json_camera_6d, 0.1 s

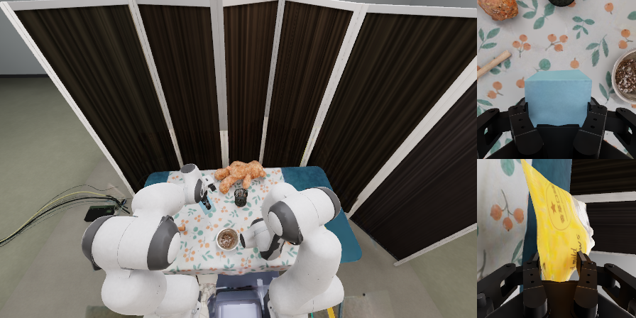R 306 392 1061, 88 -2 48, 32 -73 -61, 42. L -189 260 1083, 12 67 73, 56 56 -61, 59. Camera 1131, 1 -70 -71
{"right": {"position": [0.306, 0.392, 1.061], "rotation": [-0.360, -0.687, 0.632, 0.316, -0.727, -0.610], "gripper": 0.042}, "left": {"position": [-0.189, 0.260, 1.083], "rotation": [0.820, -0.485, 0.304, 0.559, 0.565, -0.607], "gripper": 0.059}}

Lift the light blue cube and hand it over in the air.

{"right": {"position": [0.351, 0.373, 1.065], "rotation": [-0.347, -0.671, 0.655, 0.283, -0.741, -0.609], "gripper": 0.003}, "left": {"position": [-0.176, 0.260, 1.071], "rotation": [0.826, -0.539, 0.166, 0.503, 0.570, -0.650], "gripper": 0.019}}
